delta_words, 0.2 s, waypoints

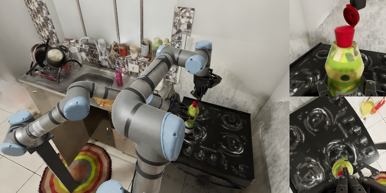R 303 631 681, 11 98 -14, -80 0 -60, 0. L 288 760 697, 93 38 -4, -5 0 -100, 58. Camera 1628, 0 66 75, 100 0 0

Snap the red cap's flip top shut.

R left 2 down 2 away 4 tipaway 0 L right 0 close 40
